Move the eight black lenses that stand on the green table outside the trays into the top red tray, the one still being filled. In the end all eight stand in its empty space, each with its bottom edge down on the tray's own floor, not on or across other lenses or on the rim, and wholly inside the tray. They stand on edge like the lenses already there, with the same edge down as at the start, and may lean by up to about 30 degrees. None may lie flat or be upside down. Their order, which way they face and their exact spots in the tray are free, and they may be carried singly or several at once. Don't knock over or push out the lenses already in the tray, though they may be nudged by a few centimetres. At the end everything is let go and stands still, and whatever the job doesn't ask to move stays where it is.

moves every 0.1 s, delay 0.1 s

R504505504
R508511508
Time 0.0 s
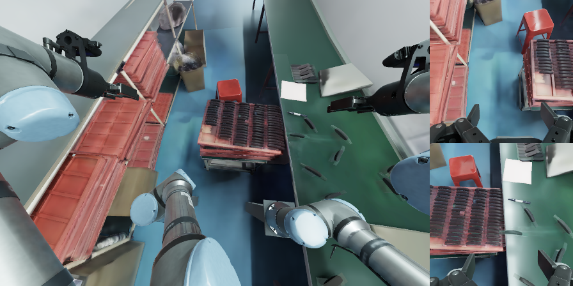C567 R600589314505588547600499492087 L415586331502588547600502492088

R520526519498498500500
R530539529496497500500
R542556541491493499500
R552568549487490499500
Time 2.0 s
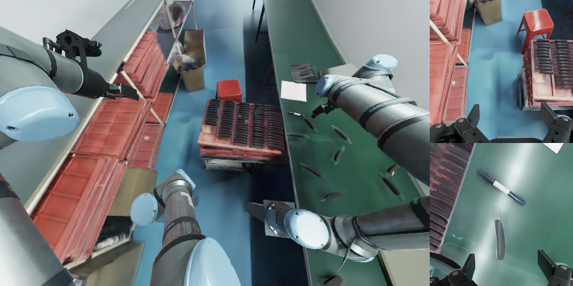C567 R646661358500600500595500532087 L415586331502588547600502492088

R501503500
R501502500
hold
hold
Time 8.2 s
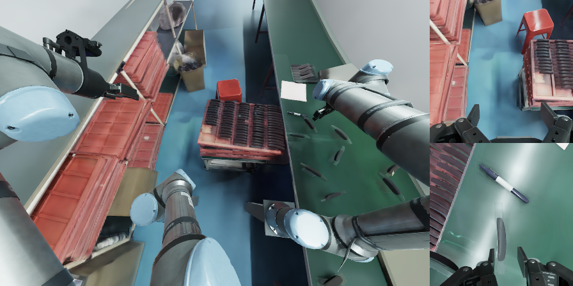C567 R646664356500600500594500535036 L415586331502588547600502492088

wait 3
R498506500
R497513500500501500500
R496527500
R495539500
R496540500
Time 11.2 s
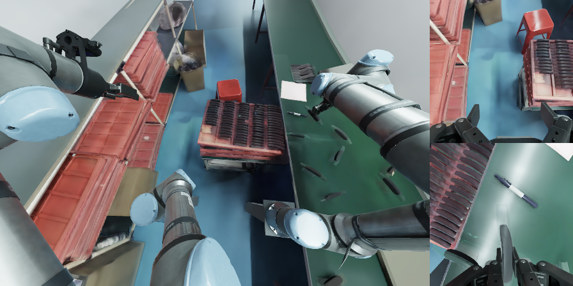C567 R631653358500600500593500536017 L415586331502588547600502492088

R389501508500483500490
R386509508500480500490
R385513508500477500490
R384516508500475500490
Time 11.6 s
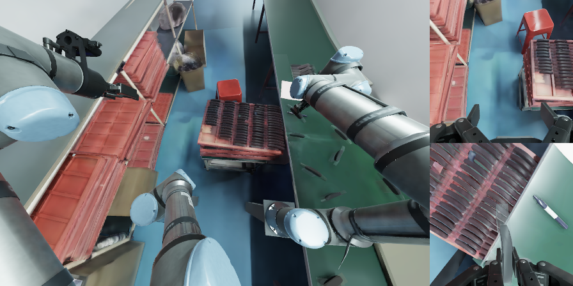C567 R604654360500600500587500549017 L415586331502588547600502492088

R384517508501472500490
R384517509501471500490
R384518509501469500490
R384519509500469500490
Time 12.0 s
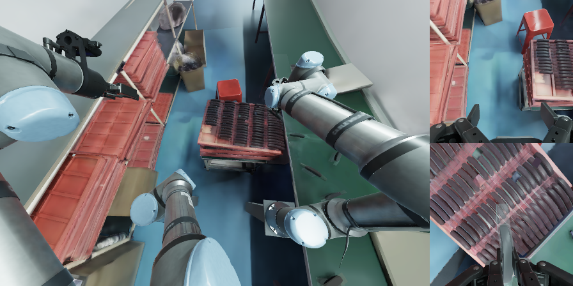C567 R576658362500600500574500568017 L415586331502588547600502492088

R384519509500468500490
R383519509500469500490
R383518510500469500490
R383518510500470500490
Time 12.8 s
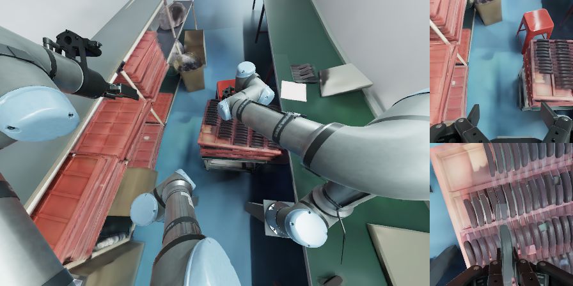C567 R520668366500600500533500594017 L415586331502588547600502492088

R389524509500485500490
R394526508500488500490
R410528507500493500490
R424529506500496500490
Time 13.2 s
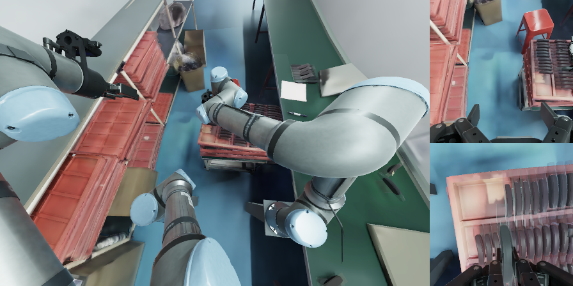C567 R494674368500600500521500598017 L415586331502588547600502492088

R445527504
R462525503
R477517502
R487511502
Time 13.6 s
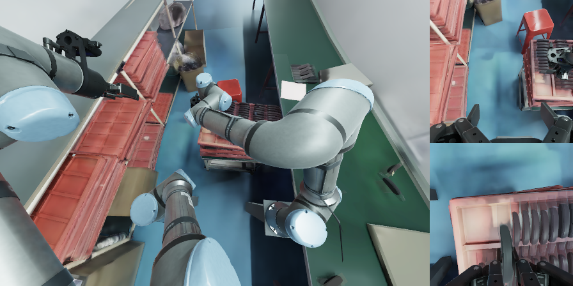C567 R481680368500600500520500598017 L415586331502588547600502492088

R493505502
R497502502
R498500501
hold
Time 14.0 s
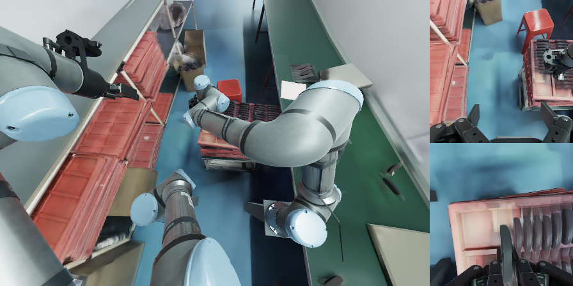C567 R480682369500600500519500598017 L415586331502588547600502492088

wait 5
R501506500501500500490
R502513500503499500490
R503529500509499498490
R505544500514498497490
R506551500513499497490
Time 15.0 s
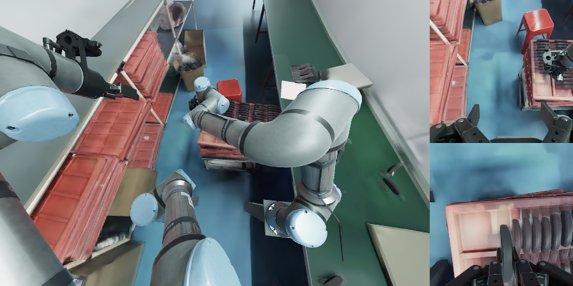C567 R480686369501600505519495598017 L415586331502588547600502492088

R506555499510499498490
R506547499506500499490
R505539498503500499490
R505531501
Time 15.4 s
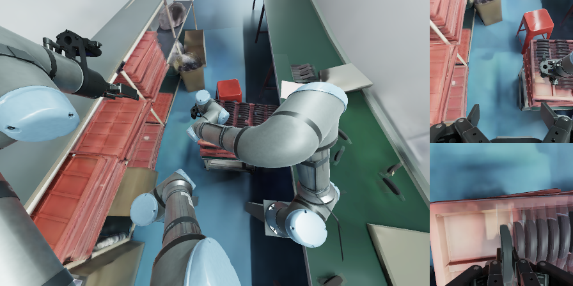C567 R481698369502599513518487598017 L415586331502588547600502492088

R504525504
R503518505
R503512504
R502507503500500500514
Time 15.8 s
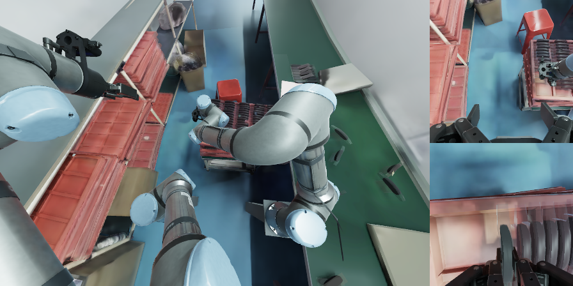C567 R481703370502599513518486597017 L415586331502588547600502492088

R502504502500500500506
R502502501500500500506
R502502501500500500506
hold
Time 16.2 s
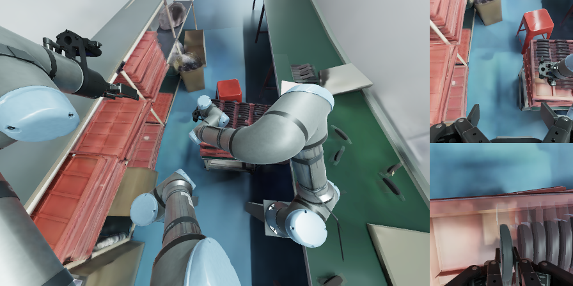C567 R481704370502599513518486597025 L415586331502588547600502492088

hold
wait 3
R500494498
R499489498
R499481497
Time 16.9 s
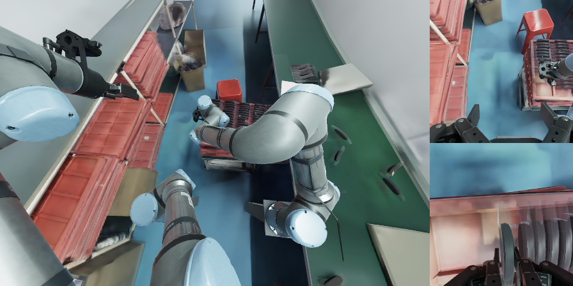C567 R482704370502599513518487597022 L415586331502588547600502492088

R498473496
R500459494
R503446491
R520431486500500500513
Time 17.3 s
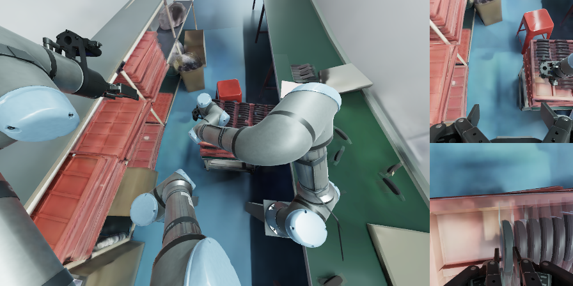C567 R482697369502599513518487597022 L415586331502588547600502492088

R535421481500500500513
R558423476499500500513
R577429473499500501513
R592443471498501501500
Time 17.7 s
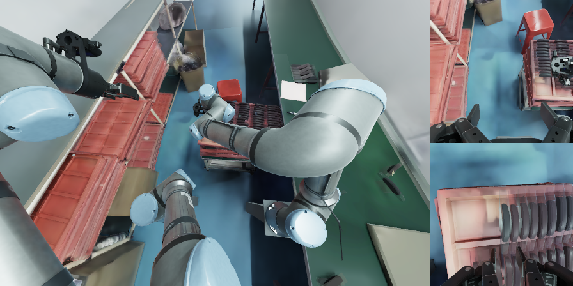C567 R492679365503599513518487598035 L415586331502588547600502492088

R602454471
R608465470497501501500
R612472471496501501500
R613477470496502501500
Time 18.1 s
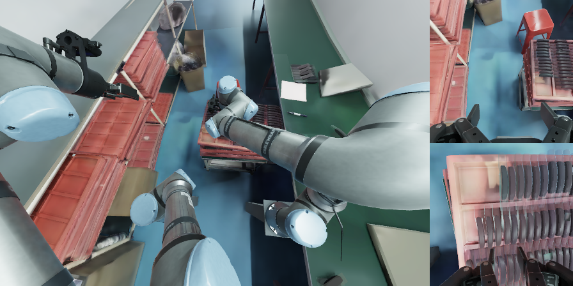C567 R517669359502599511519489598035 L415586331502588547600502492088

R614479470496502501500
R615481470496502501500
R615481470496502501500
R615481470496502501500
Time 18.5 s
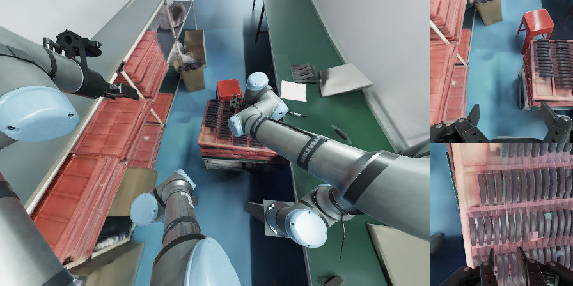C567 R545664352501600507520493598035 L415586331502588547600502492088

R615481470496502501500
R615481471496501501500
R615481470496501501500
R615484470497501501500
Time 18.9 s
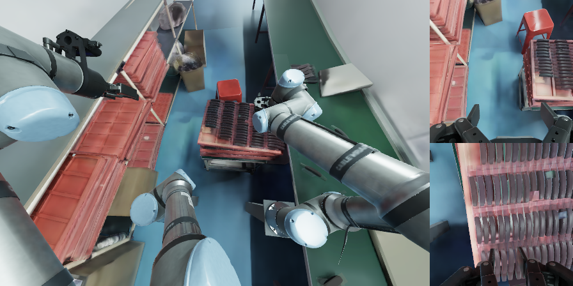C567 R573660346501600503522496598035 L415586331502588547600502492088

R615486470497501501500
R611492471
R606499473
R590509477
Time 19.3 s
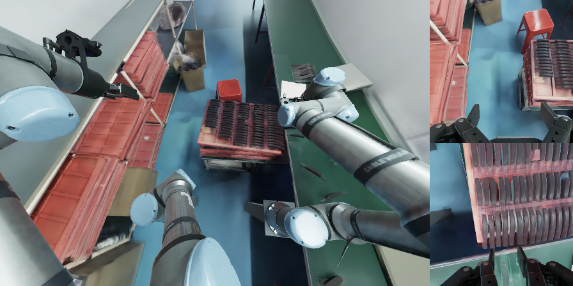C567 R600657339500600501522499597035 L415586331502588547600502492088

R575519481
R552524487
R534526491
R519519495
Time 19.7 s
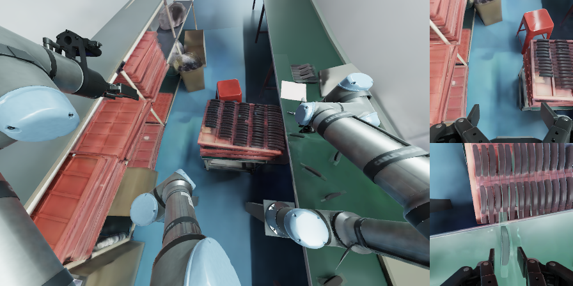C567 R617662335500600501523499597035 L415586331502588547600502492088

R509513497
R504507499
R502503500
hold
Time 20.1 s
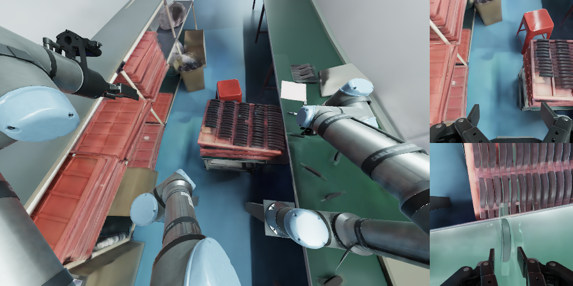C567 R620665334500600501523499597035 L415586331502588547600502492088

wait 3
R500506501499501500500
R500512502
R500525502500502500500
R500536503
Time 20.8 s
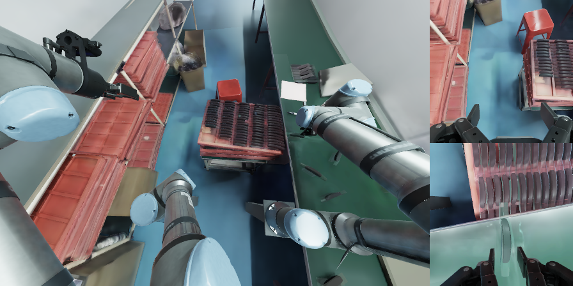C567 R620667335500600500523500597035 L415586331502588547600502492088

R500537501
R500534501
R500524500
R500515500
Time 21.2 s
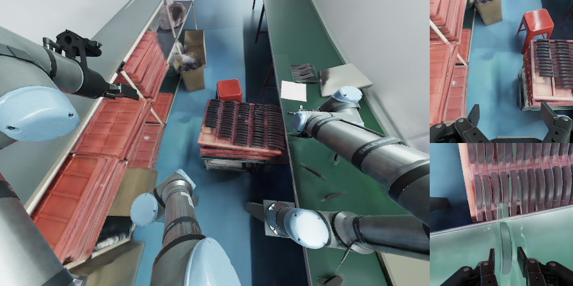C567 R620675335500600501524499597035 L415586331502588547600502492088

R500509500
R500504500
R500502499499501500464
R500500499499501500464
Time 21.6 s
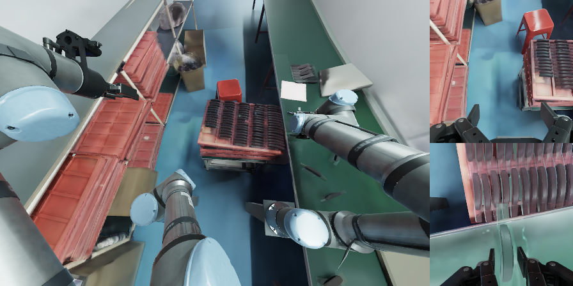C567 R620678335500600501524499597035 L415586331502588547600502492088

R500499499500500500464
hold
R500498501500500500476
R500498501500500500483
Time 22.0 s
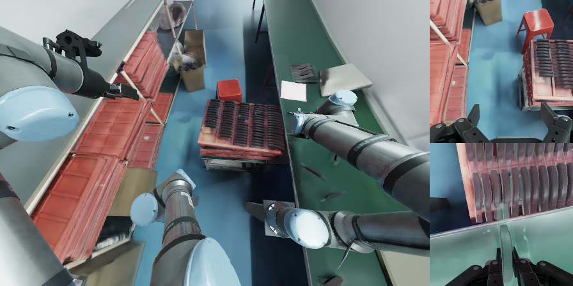C567 R620678335500600500525500597017 L415586331502588547600502492088

R500498501500500500483
R500498501500500500483
hold
R500492501
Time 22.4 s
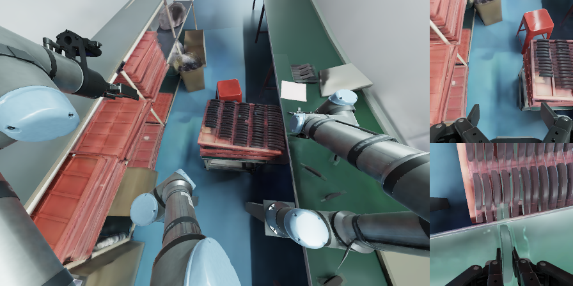C567 R620677335500600500525500597017 L415586331502588547600502492088

R500485500
R500464500
R500446500
R486430502
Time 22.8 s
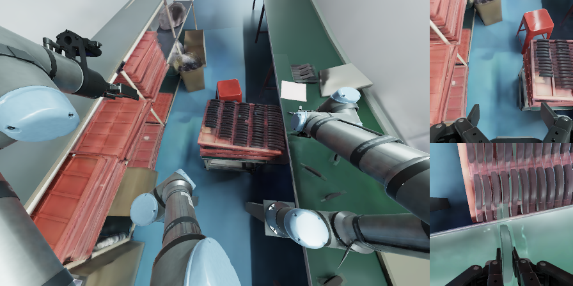C567 R620672335500600500525500597017 L415586331502588547600502492088

R472419505
R444434510
R420452515
R403478519500499500490
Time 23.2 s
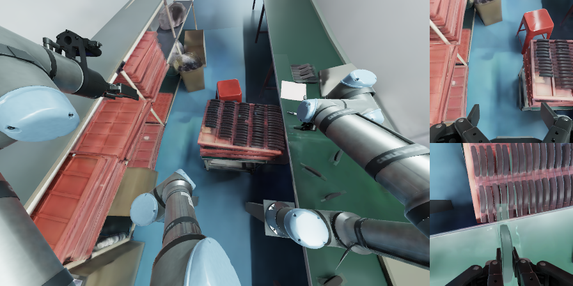C567 R611655337500600500525500597017 L415586331502588547600502492088

R392497521
R386510522500498500490
R384518523
R383523523500498500490
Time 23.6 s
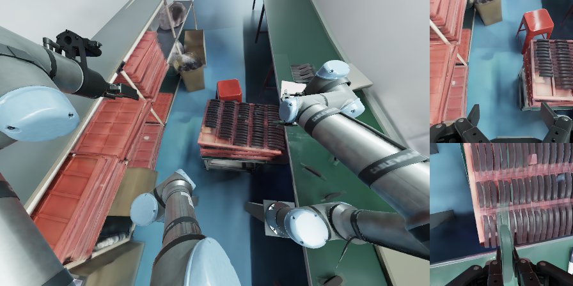C567 R585653342500600500524500597017 L415586331502588547600502492088

R382526523
R382526523500497500490
R382527523
R382527523
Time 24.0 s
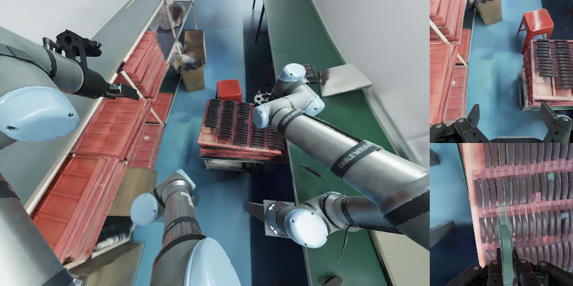C567 R557659348500600500522500598017 L415586331502588547600502492088

R382527523500497500490
R382527523
R382527523
R382529523500498500490
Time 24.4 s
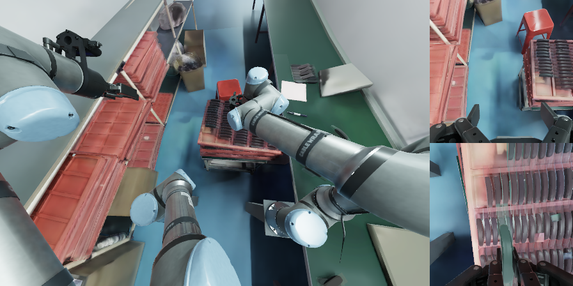C567 R529665354500600500520500598017 L415586331502588547600502492088

R382530522
R387532521
R392534520
R408536517
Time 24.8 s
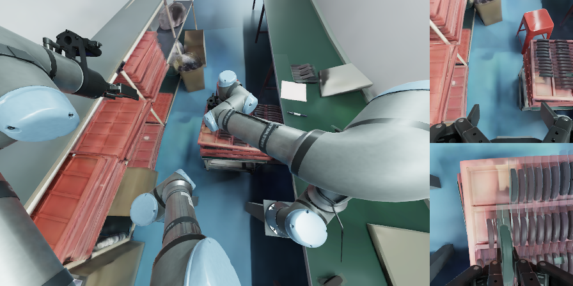C567 R501671359500600500519500598017 L415586331502588547600502492088

R421537515
R443535510
R461532507
R477524504
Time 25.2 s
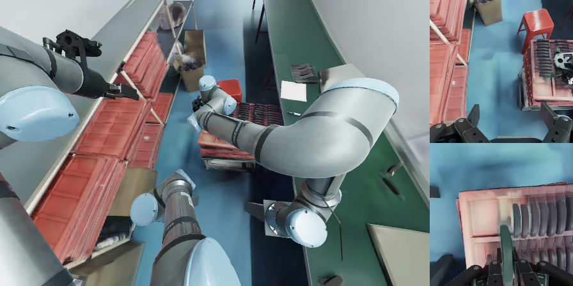C567 R484679363500600500519500598017 L415586331502588547600502492088

R487516502
R494510501
R497507500
R498505500
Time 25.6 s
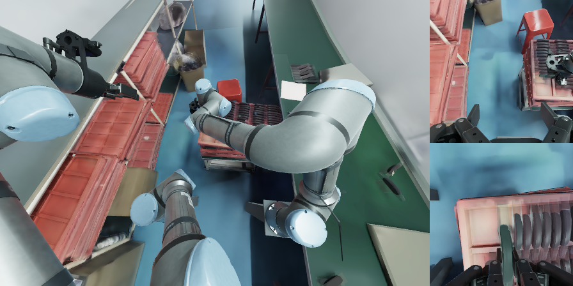C567 R481682363500600500519500598017 L415586331502588547600502492088

R499504499
R499503499
R500502499
hold
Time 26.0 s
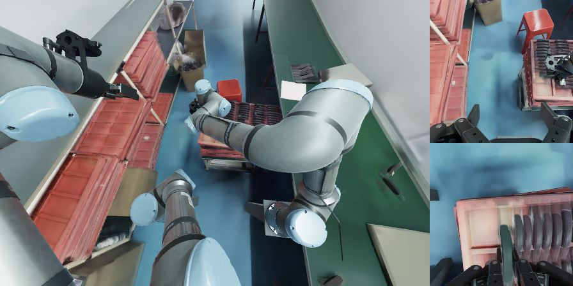C567 R480683363500600500519500598017 L415586331502588547600502492088

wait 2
R501506500501499499490
R501512500
R501526501506499498490
R501538502511500498490
R500545502510500498490
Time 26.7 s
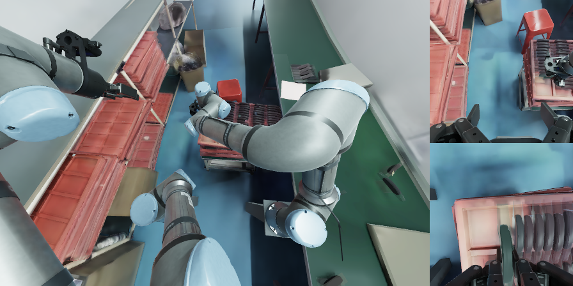C567 R481687363501600503518497598017 L415586331502588547600502492088

R500548502508500499490
R500541501505500499490
R501534501
R501527504
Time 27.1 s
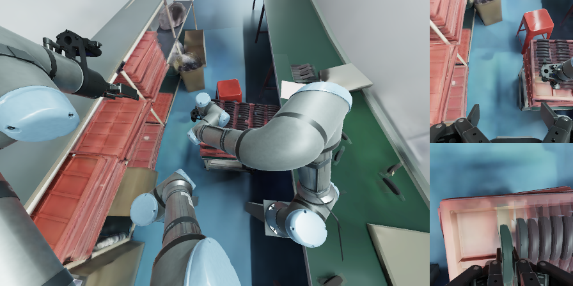C567 R481698363502599510518490598017 L415586331502588547600502492088

R501523507
R501516506
R501510505
R501505505500500501514
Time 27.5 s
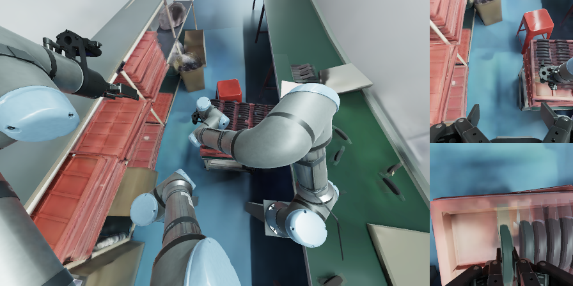C567 R481704364502599510518490598017 L415586331502588547600502492088

R500502503500500501506
R500500503500500501506
R500499502500500501506
hold
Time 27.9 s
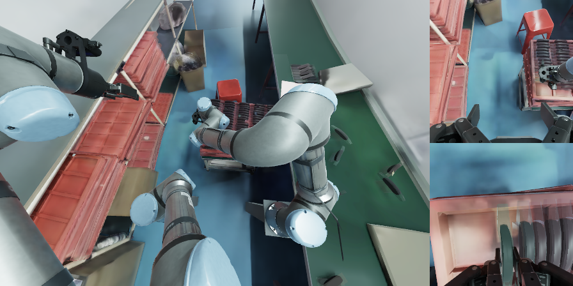C567 R481704365502599510518490598025 L415586331502588547600502492088

hold
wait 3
R499494499
R499489498
R499481498
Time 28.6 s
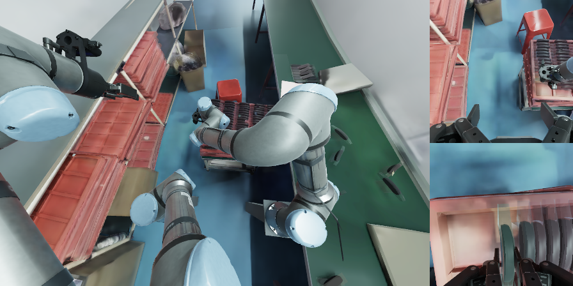C567 R481704365501599510518490598022 L415586331502588547600502492088

R499476497
R501463494
R502451492
R516436483500501500513
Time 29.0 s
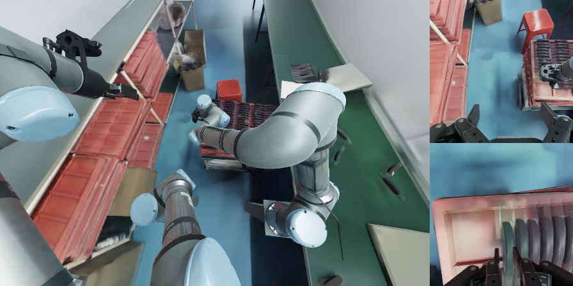C567 R481697364501599510518490598022 L415586331502588547600502492088

R529425474500501499513
R549427463499503499513
R565433454499504500513
R580446448499506500500
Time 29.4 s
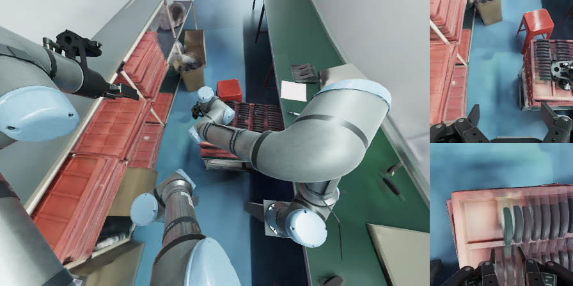C567 R489679358502599510519490598036 L415586331502588547600502492088

R590458443499508500500
R596469441498509501500
R599477439498510501500
R601482439498512501500
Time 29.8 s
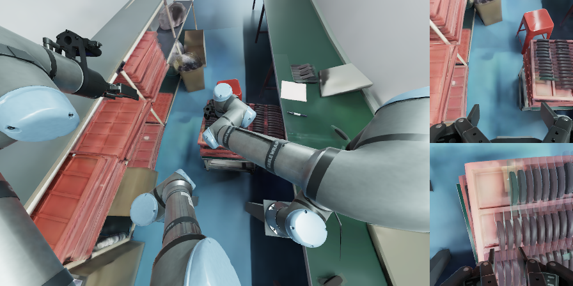C567 R510669345502600509525491596036 L415586331502588547600502492088

R602485439497513501500
R602486439497514501500
R602487438497514501500
R602488438497514501500
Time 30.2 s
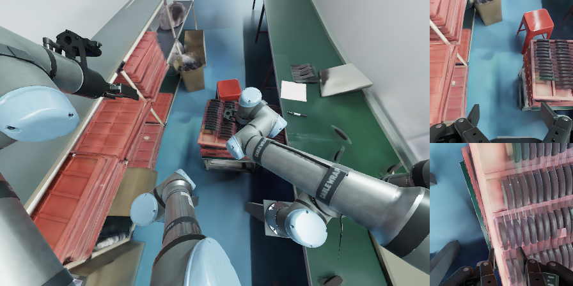C567 R535665331501600507536493593036 L415586331502588547600502492088

R602488438497515501500
R602488438497515501500
R602488438497514501500
R602488438497514501500
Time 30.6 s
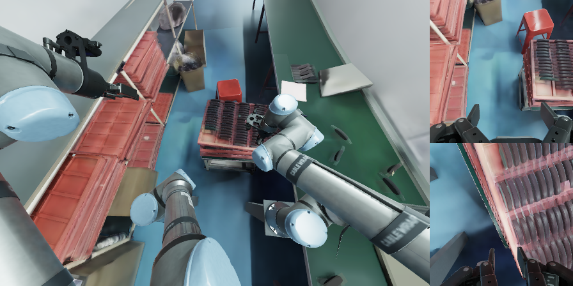C567 R560661317501600504547496588036 L415586331502588547600502492088

R601488438497513501500
R601488438498513501500
R601488437498512501500
R601490437498510501500
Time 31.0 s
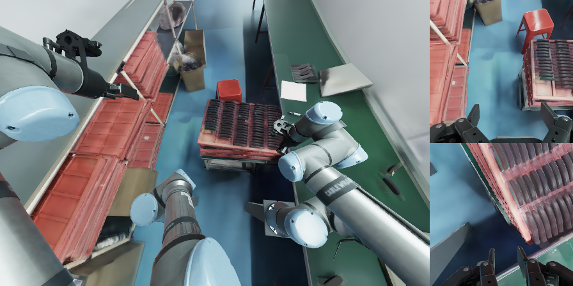C567 R585658303500600502557498582036 L415586331502588547600502492088

R601492437498509501500
R596499439498507500500
R591505442499506500500
R576515451499504500500
